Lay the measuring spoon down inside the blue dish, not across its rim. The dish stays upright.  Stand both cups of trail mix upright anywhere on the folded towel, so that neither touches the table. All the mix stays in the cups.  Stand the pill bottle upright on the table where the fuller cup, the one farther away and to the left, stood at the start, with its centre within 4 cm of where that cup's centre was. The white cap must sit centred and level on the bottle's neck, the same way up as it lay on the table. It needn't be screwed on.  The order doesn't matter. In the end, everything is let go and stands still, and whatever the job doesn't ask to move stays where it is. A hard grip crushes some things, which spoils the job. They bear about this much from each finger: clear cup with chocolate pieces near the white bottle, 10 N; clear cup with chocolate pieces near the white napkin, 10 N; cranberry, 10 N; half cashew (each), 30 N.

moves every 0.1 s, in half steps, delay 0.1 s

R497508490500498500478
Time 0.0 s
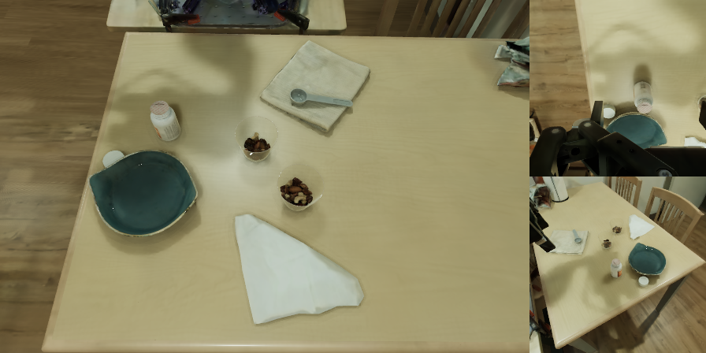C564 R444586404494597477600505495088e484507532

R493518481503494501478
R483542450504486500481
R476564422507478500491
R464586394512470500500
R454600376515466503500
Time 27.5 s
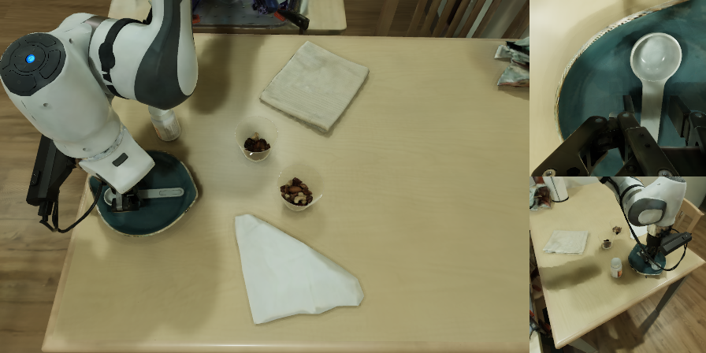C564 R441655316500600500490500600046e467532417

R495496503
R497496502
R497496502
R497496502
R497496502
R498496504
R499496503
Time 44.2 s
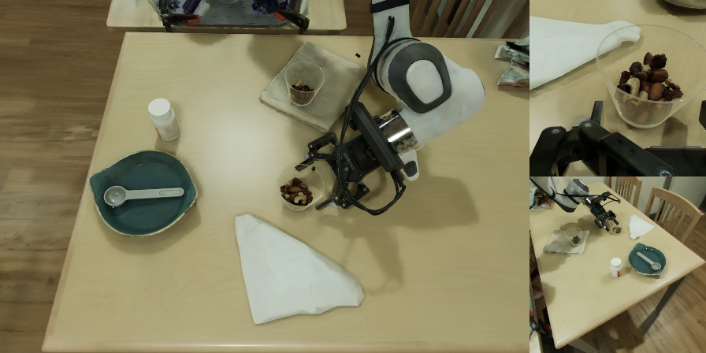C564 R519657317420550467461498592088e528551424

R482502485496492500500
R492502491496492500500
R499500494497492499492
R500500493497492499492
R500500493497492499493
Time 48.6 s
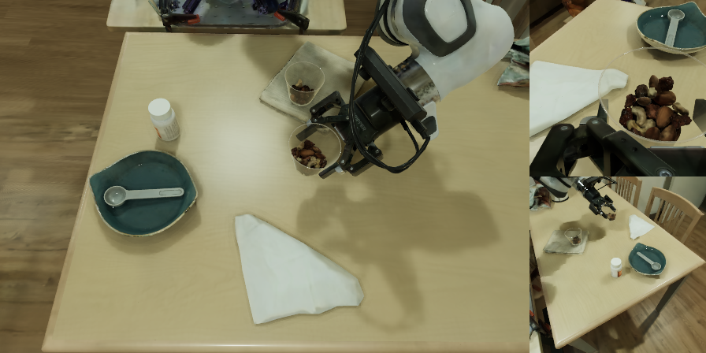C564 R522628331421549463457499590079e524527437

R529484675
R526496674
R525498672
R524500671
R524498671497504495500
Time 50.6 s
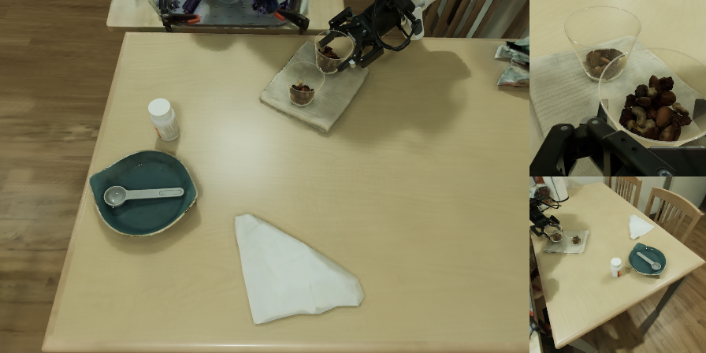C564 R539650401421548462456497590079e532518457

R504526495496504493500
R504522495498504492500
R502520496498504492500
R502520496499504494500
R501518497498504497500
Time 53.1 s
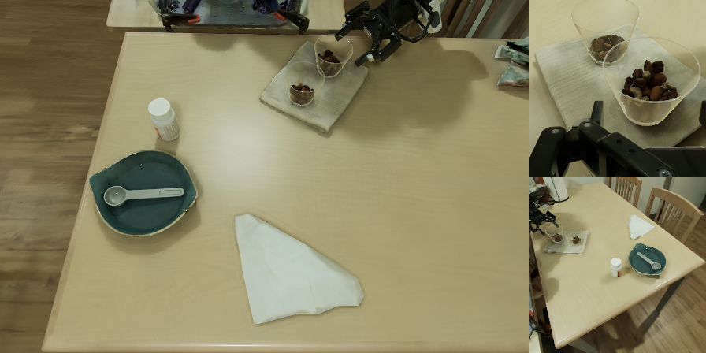C564 R551643404422551463458501591088e531517460

R404400458504504495500
R347436438506504494500
R317466428506502494500
R314484422505498493500
R319490427505496493500
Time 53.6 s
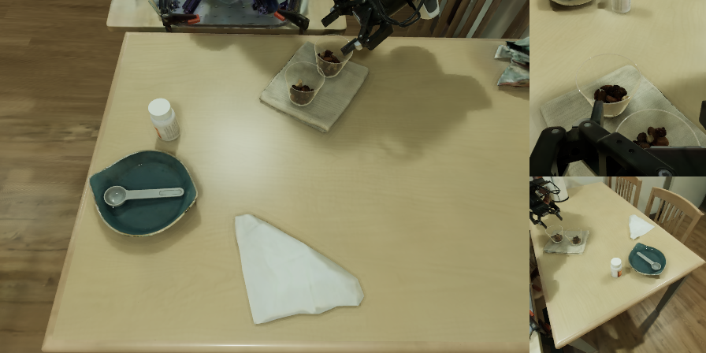C564 R529632393421554469464501593088e517507460

R327492431504494491500
R332490433506494490500
R335490434506494490500
R337490433506494490500
R337490433504494491500
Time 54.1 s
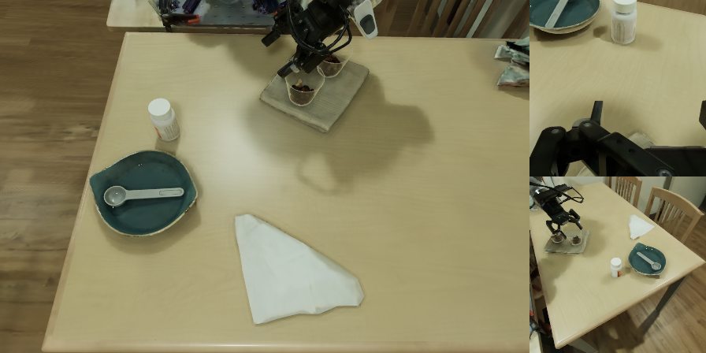C564 R494632376424558472466500594088e502502457

R338492432504494491500
R347502436504494491500
R357512437504494491500
R399524457505494493500
R436536472504494495500
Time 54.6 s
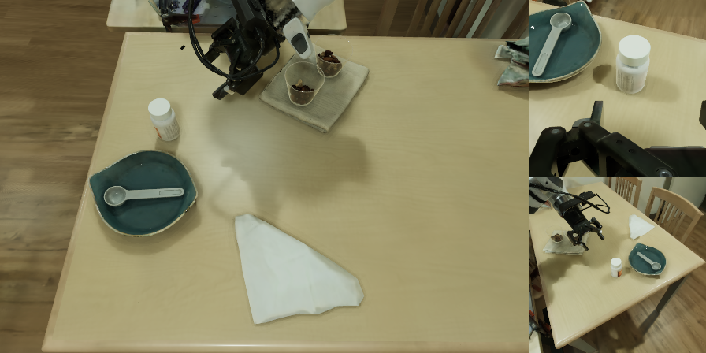C564 R468633365426563474468501595088e494501455

R474532483503494498500
R495524487503492501500
R501514486501492502500
R501508486501492502500
R502504487500492500500
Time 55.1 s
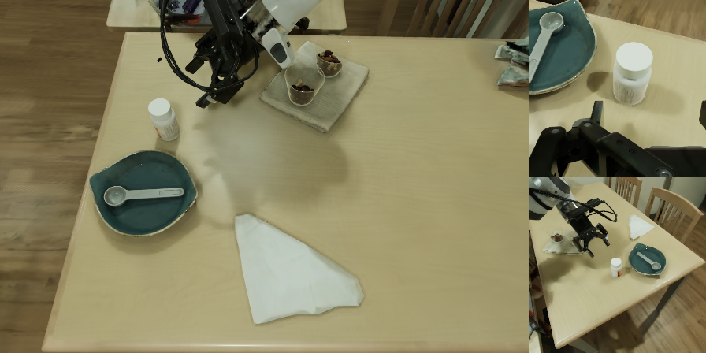C564 R464636365427564476468500595088e493501452

R500502488500492500500
R499502491
R497502495
R498502497
hold
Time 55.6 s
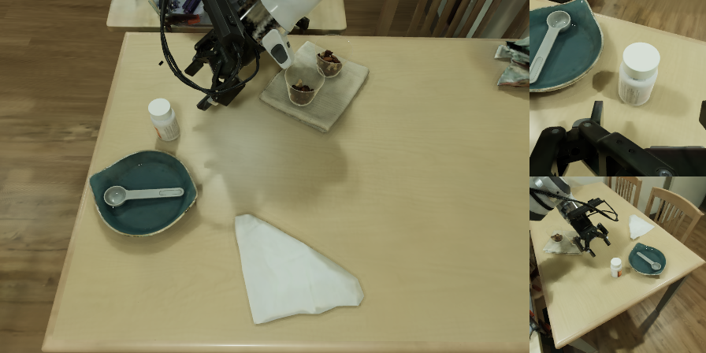C564 R464637363428564473465500594088e493502451

hold
hold
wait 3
R490508499
R483516494
R461538485
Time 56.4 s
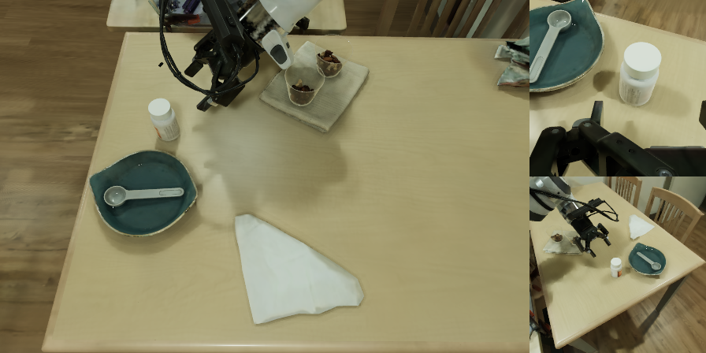C564 R464637363428564473465500594088e493503450

R442554476
R427568470
R421574467
R434566469
R449554472
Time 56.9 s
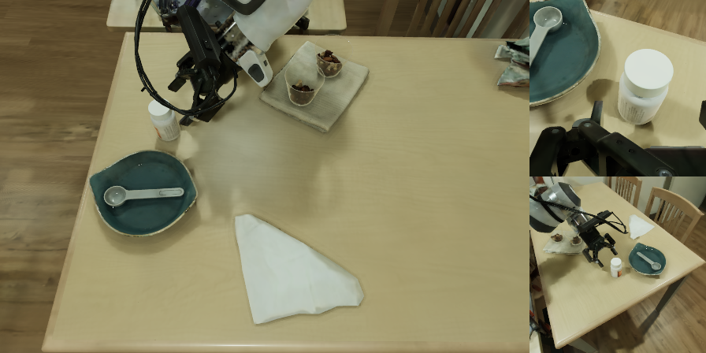C564 R452648359429565474464499593088e493507442

R468538477
R479524480
R489512485
R494504490
R496498493496502500460
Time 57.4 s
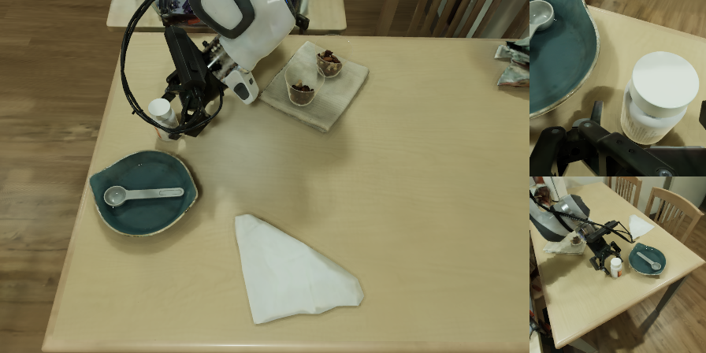C564 R448653357428564474464498593088e494512435

R497496495496502500460
R498496497496502500460
R500498500498502501460
R501500502498500501460
R503500501500500500460
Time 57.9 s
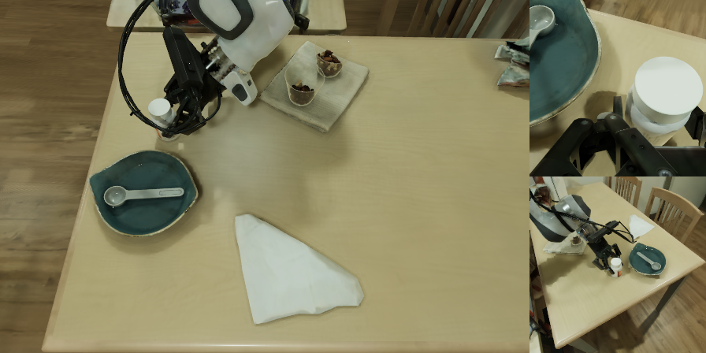C564 R447653356428564473465500594052e494513435

R503500501500500500460
R501500502500500500460
R501500502500500500460
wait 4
R499480503
R499460503
R499440503
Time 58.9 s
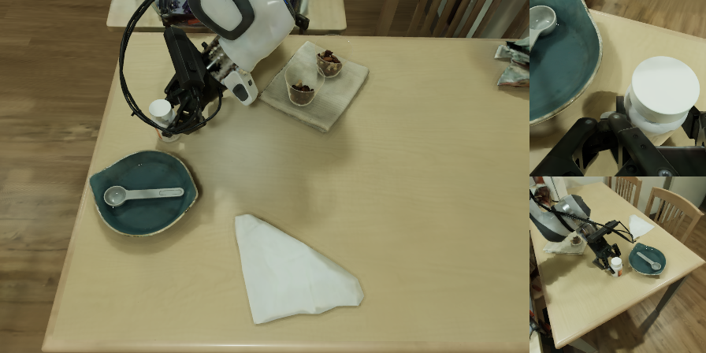C564 R447652356428564473465500594052e494512436

R500422504
R499432510
R498448517
R496464521505504501490
R496476521506504503490
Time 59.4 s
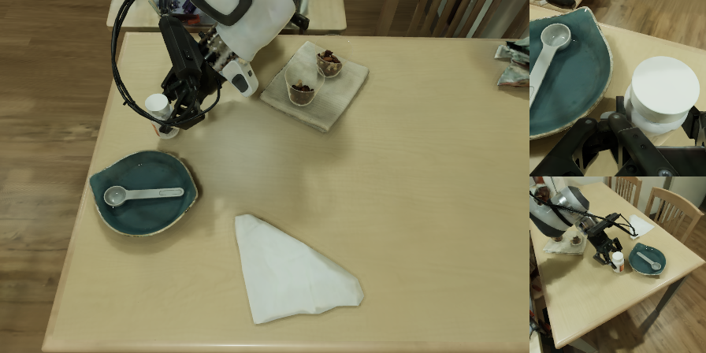C564 R448645354429564471464503593052e492508440

R495478519506504503490
R497482515505502504490
R501486509
R501492506
R503496501
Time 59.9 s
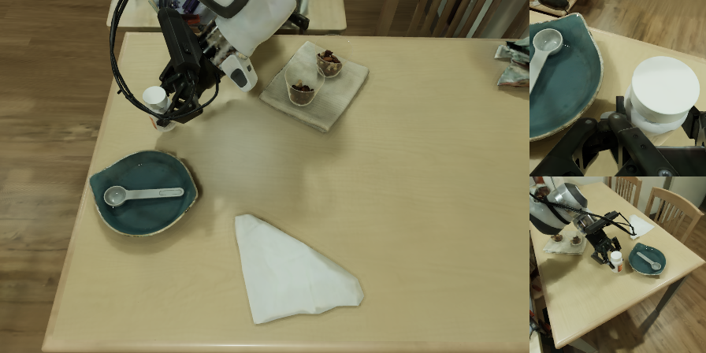C564 R447643356428564473465500594052e492507442

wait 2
R499504498
R498504497
R498502497
R498502497
R498502497
R498502497
R498502497
R512502489
R526502481
R566502458500498500490
R599502436500496500490
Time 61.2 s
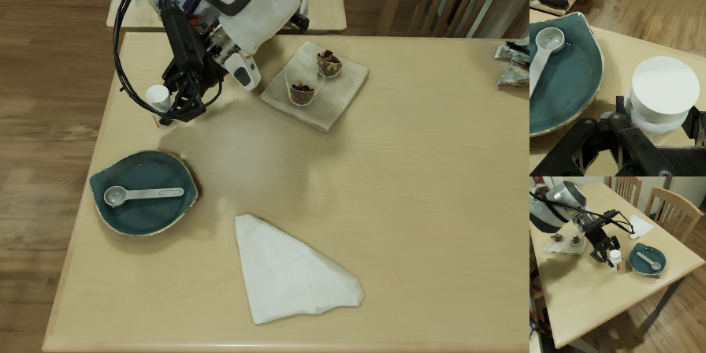C564 R450642355428564474466500594052e493507442

R629504416499494503490
R646508404499492503490
R652512399500492504490
R651514394500494504490
R649514391500494504490
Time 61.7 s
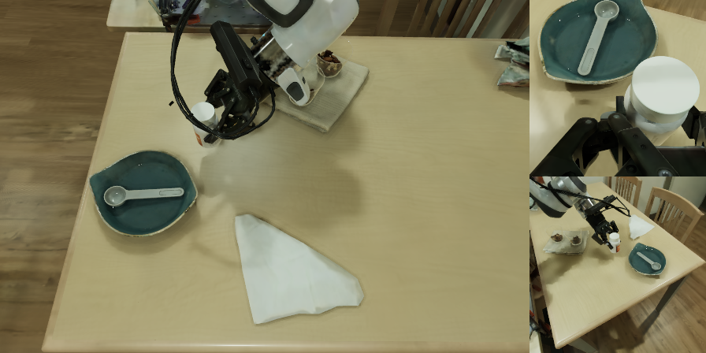C564 R477641341430565471462501593052e500512438

R648516389500494504490
R650522388500494504490
R651528390500494504490
R636544399500496504490
R620556408500496504490
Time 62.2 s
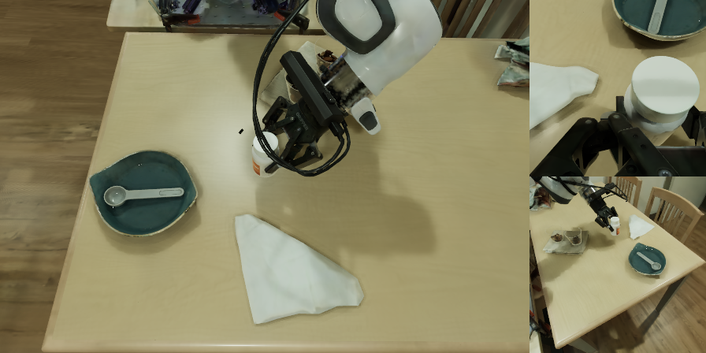C564 R505641325432566468459501591052e510524430

R581564428499498505490
R550564446499498505490
R525556463
R513544474
R508528482
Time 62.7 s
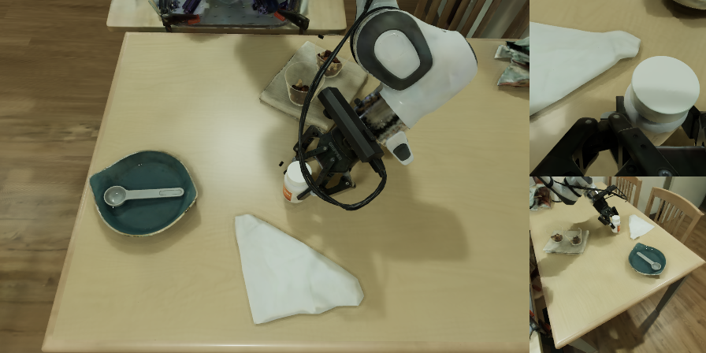C564 R515651317431565468457500590052e516536424

R507516484
R505508488
R506506490
R504508491
R504508491
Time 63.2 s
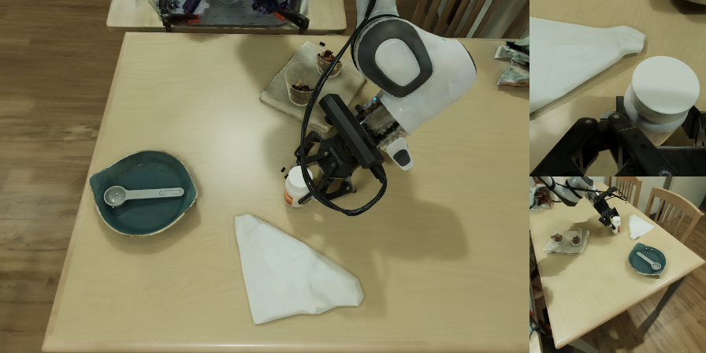C564 R516651316431565468458500591052e517538423

R503508494
R501506495
R502504496
hold
hold
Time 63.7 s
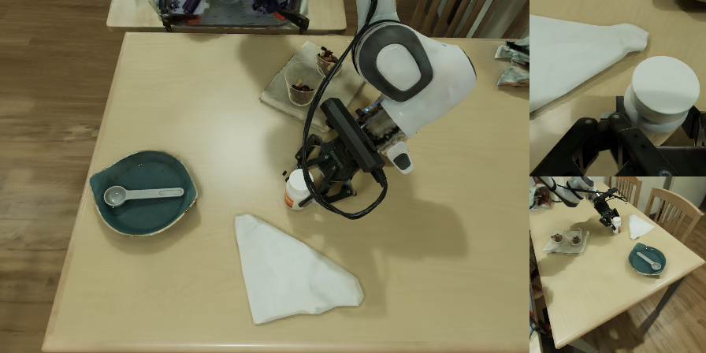C564 R516653315430564467457500591052e518540423

hold
hold
hold
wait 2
R499498503500500500528
R499498503500500500528
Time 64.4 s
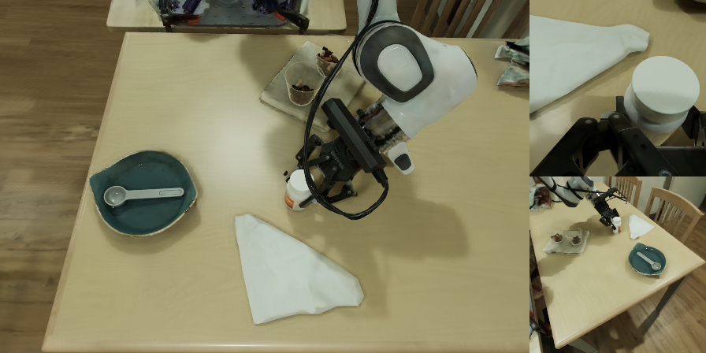C564 R516653315430564467457500590052e518540423

R499498503500500500528
R499498503500500500522
R499498503500500500513
hold
hold
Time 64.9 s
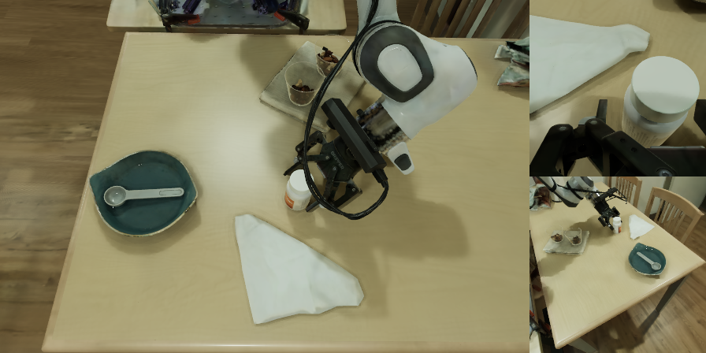C564 R516653315430564467457500590081e518539423

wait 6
R510490506
R520480511
R544454523
R563434533
R570410538
R566394538
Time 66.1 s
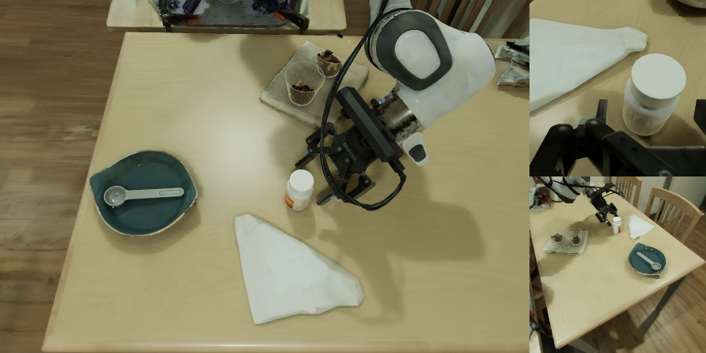C564 R524644318430563466457501590081e520536426

R545406530
R525426523
R506462515
R499488510
R497504506
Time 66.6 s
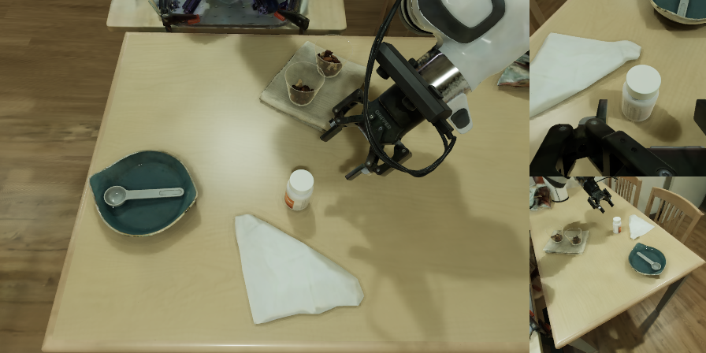C564 R530630321430563466457501590081e520530431

R499510505
R499508503
R501506502
R503506501
R502504499
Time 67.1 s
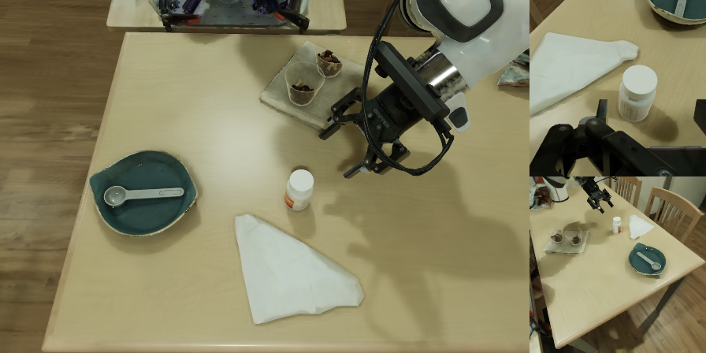C564 R530631322430563467457500590081e520529431

hold
hold
hold
hold
hold
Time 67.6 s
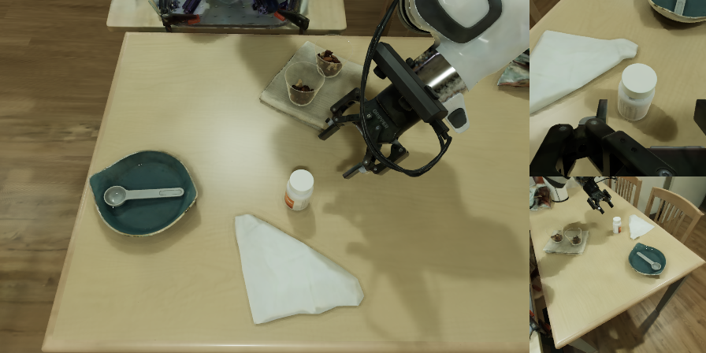C564 R530631322430564467458500591081e519529431

hold
hold
hold
hold
hold
